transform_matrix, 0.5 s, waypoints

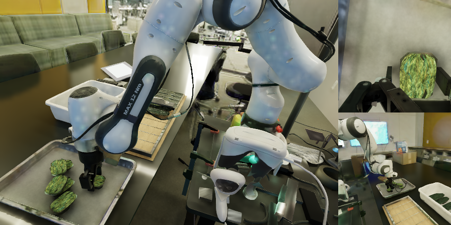R 474 374 18, 0 -1 -100, -36 93 0, 65. Camera 123 716 586, 28 -82 -50, -92 -38 12
matrix: -0.934 -0.357 -0.003 0.474 -0.357 0.934 -0.006 0.374 0.005 -0.005 -1.000 0.018; gripper: 0.065

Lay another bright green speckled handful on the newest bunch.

matrix: -0.934 -0.357 0.000 0.473 -0.357 0.934 -0.002 0.374 0.000 -0.002 -1.000 0.020; gripper: 0.064
